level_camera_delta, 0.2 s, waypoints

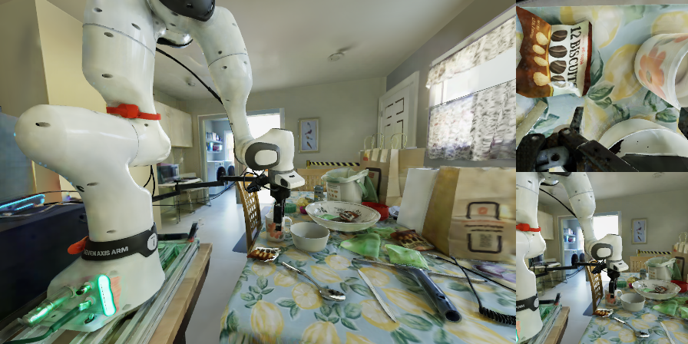R 74 249 605, -2 98 19, 25 -18 95, 88. Camera 347, 0 9 100, 100 3 0

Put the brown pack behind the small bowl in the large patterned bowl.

R415515440490513496500
